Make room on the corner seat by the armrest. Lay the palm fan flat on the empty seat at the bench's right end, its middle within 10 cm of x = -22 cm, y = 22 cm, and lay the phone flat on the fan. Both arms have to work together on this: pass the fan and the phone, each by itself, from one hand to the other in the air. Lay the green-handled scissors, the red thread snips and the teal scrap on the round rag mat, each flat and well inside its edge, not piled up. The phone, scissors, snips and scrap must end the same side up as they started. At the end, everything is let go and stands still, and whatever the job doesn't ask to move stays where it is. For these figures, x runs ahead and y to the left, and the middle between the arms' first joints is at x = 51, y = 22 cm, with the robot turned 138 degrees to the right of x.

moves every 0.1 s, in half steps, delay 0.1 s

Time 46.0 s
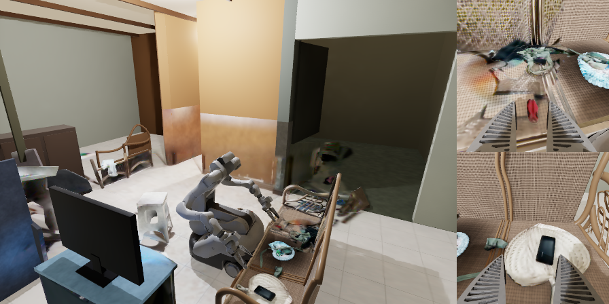C518 R535797580572562469461500408098e422756669 L614823745558567454438500422061e500753835

hold
hold
L502498499
L502498499
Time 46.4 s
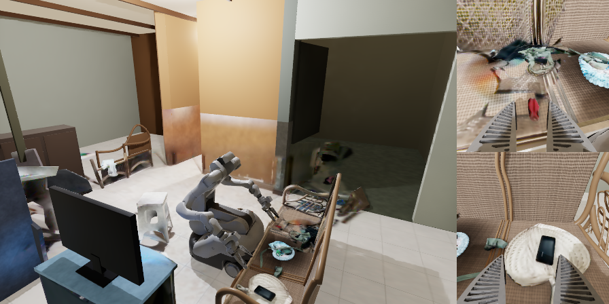C518 R535797580572562469461500408098e422756669 L614823745558567454438500421061e499752835

L501498497e496506493
Le496506493
hold
hold
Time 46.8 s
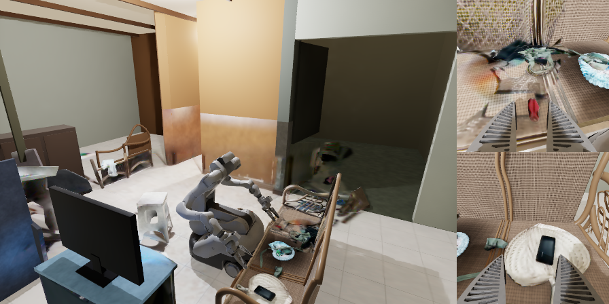C518 R535797580572562469461500408098e422756669 L614823745558567454438499421061e499753834

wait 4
L512522492500498500495
L520544483500498500495
L525542483502498499490
L523534488501498497493
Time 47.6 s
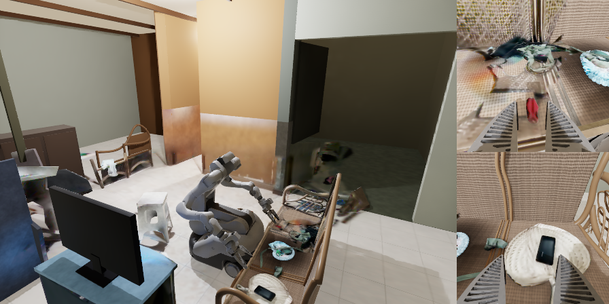C518 R535797580572562469461500408098e422756669 L616829743558567454439499421053e501755832

L518524491
L512518496
L508516498
L507516496
